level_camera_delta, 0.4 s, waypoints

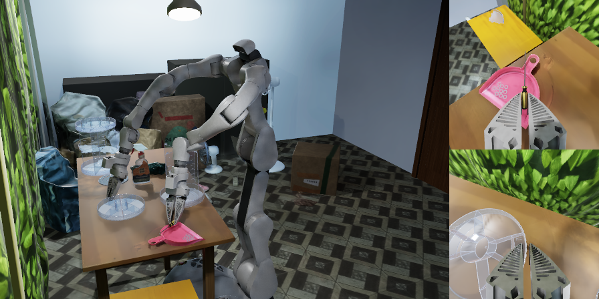R -585 933 1845, -30 91 -29, -69 0 72, 16. L -225 898 1546, -12 93 -36, -95 0 31, 15. Base. Camera 957, 0 34 94, 100 0 0

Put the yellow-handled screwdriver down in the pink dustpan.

R500500500500500500501 L506516499499499500485 B500500500
